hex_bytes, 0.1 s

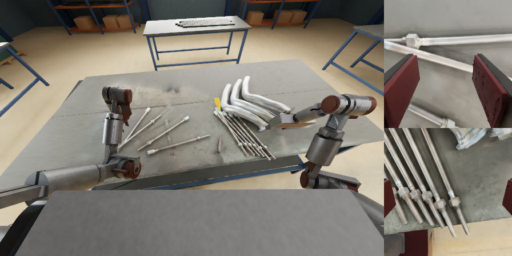R 459 563 410, 1 93 37, 100 -1 0, 84. L -451 635 475, -22 97 8, 34 0 94, 42. Base. Head 0 54. Camera 766, -1 81 59, 100 2 0

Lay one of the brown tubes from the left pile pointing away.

80080080080080080000079983B8438717B95C584A800800800800800
